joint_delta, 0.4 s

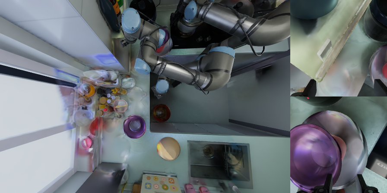R joints -74 -75 -114 -73 106 24, 414 -156 274, 8 29 -95, -12 -95 -30, 39. L joints -47 -55 -109 -86 71 40, 380 262 420, 48 -3 -88, -1 -100 2, 88. Camera -84 366 1000, 11 4 -99, -52 -85 -9

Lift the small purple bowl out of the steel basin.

R503474492519522506500
